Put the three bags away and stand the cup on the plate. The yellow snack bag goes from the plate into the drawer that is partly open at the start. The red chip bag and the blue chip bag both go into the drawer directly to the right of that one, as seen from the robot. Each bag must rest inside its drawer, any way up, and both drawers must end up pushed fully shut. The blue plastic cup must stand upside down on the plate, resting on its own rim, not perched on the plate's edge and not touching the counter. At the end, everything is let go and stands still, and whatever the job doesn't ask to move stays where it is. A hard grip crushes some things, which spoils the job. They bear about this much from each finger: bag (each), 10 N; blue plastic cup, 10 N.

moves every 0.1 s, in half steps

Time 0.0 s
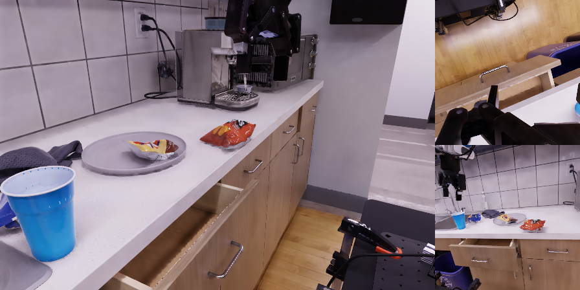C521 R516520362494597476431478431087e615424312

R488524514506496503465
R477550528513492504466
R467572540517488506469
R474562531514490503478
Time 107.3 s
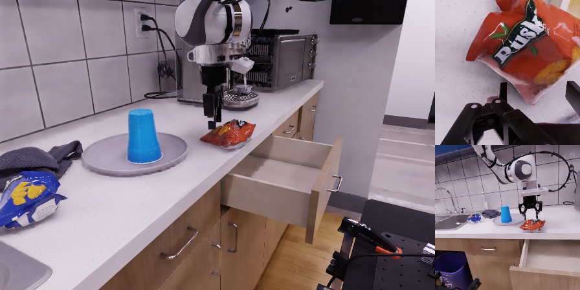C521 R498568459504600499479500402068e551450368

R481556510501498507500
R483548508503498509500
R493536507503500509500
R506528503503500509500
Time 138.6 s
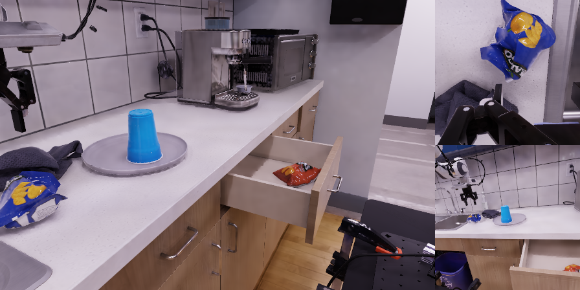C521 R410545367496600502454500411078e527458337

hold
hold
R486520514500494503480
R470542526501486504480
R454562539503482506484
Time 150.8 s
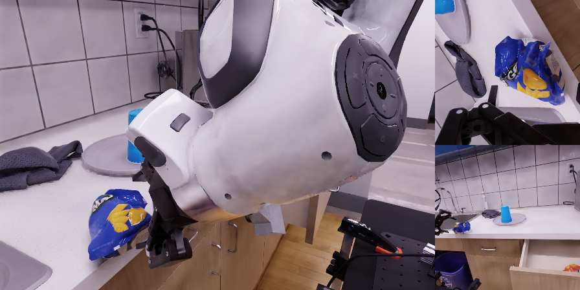C521 R472561342444560557515575436086e569425321

R526526489547470508500
R524528488547468508500
R521528488547468508500
R520530489548468506500
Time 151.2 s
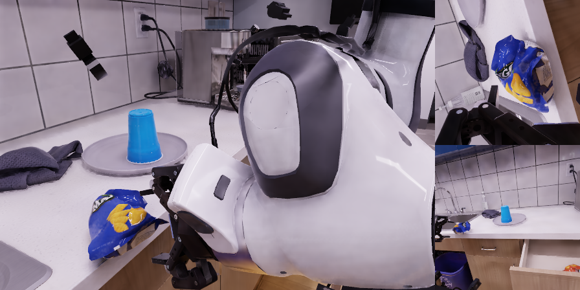C521 R476566341432543560521589460086e561428316

R504530499545468506500
R490532507544468505500
R469526519530478505500
R460518528517486503500
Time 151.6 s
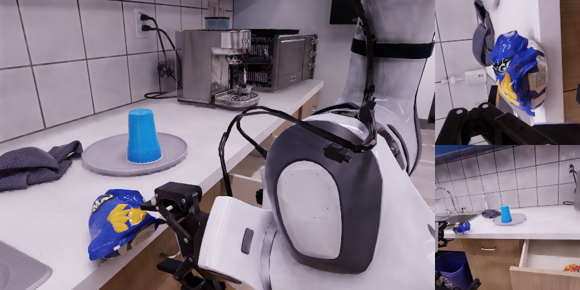C521 R474570342424530557523595481086e552434312

R453510529508492503500
R463502525506496503500
R468500525
R474500522
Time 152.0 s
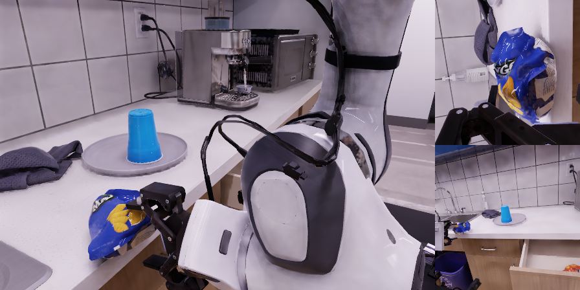C521 R469571345423528557522596483086e548436313

R477500522
R478502521
R486502517
R487504515
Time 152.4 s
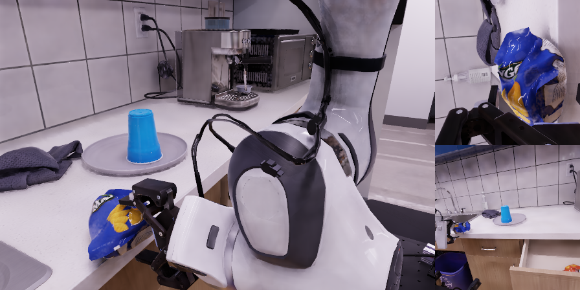C521 R466570347422526557521596484086e546437313

R487504515
R484504515
R487504515
R491506511
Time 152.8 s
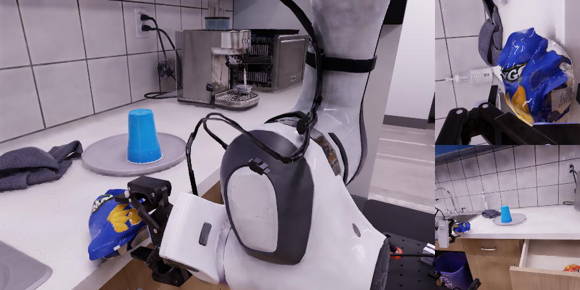C521 R464570349422525557520597484086e546438314

R496506507
R499508504500498494500
R501506504500498494500
R501506504500498494500
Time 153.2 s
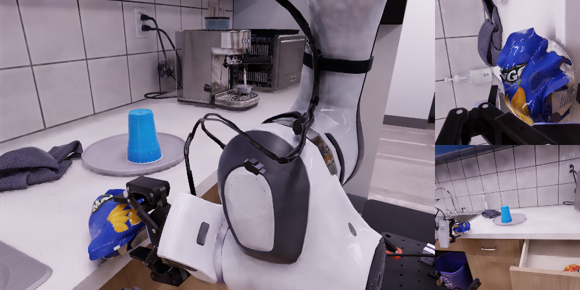C521 R463571349422526557520597484086e545438314

R501504504
hold
hold
R499498496
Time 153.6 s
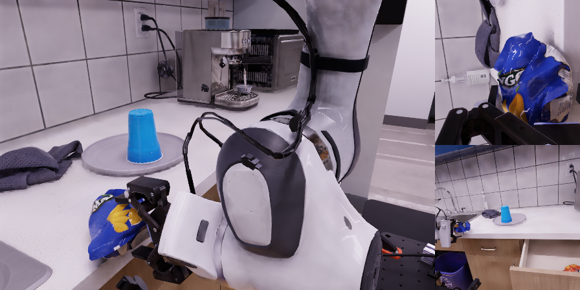C521 R463571350422527557522596484086e545438315

R500496494
R500496494
R500496497
hold
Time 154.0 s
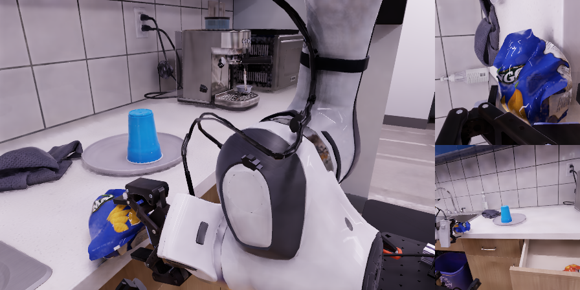C521 R463571350422527556523596484086e545438315

R501496501
R501496501
R501496501
R501496501
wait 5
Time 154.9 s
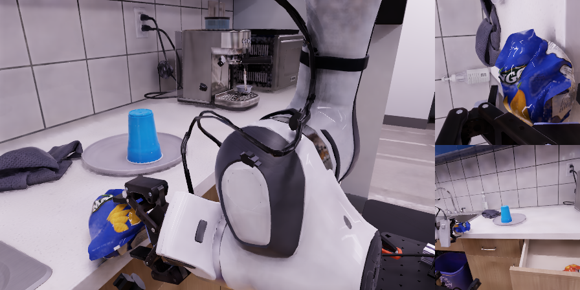C521 R463571350422527556522596484086e545438315

R503500500500500500475
R503500500500500500475
R503500500500500500479
R503500500500500500488
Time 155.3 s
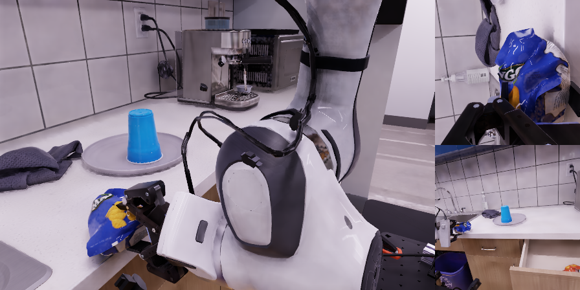C521 R463571350422527556522596484065e545438315

hold
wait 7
R500486500
R500472500
R500456500
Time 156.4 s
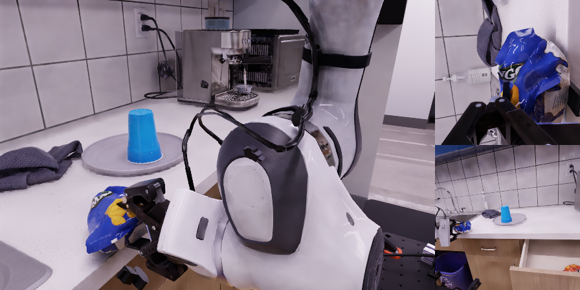C521 R463569350422527556522596484062e547436316

R500444500
R503438503
R504438504
R507456504
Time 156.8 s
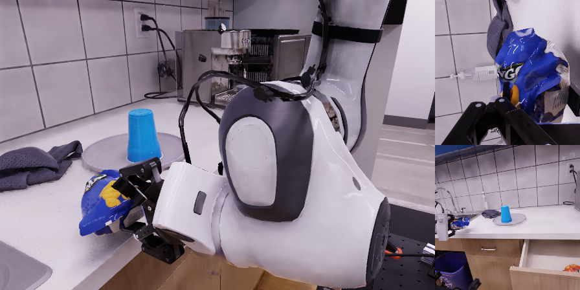C521 R462561349421526556522596485062e554432317

R508474506
R508490506
R506500506
R503504506
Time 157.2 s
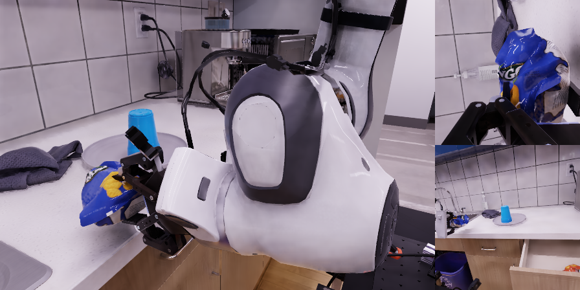C521 R463558349421526556522596485062e557430318

R501504507
R501504507
R500502506
hold
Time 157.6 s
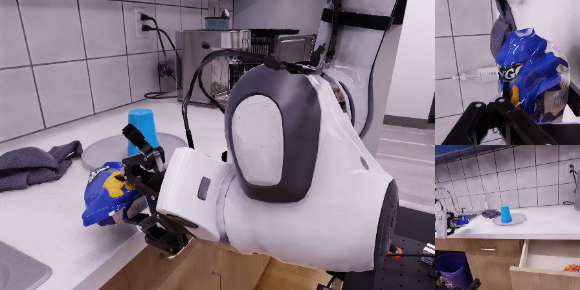C521 R464559350422527556522596484062e557430318

hold
R496500499
R496500499
R496500499
R496500499
hold
